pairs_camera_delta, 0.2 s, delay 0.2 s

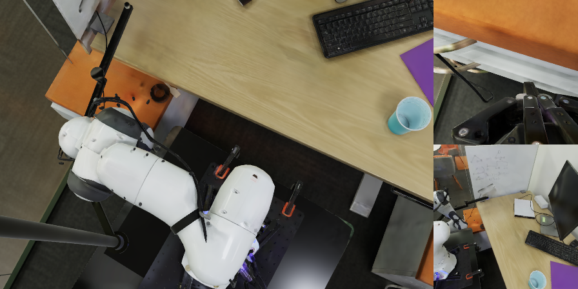R -313 19 1753, -1 -22 98, 99 14 5, 0. Camera 2156, 0 -22 -98

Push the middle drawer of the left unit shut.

position x=+8 y=-32 z=+2 rotation rx=+8.1 ry=+0.4 rz=+2.2 grip=+1
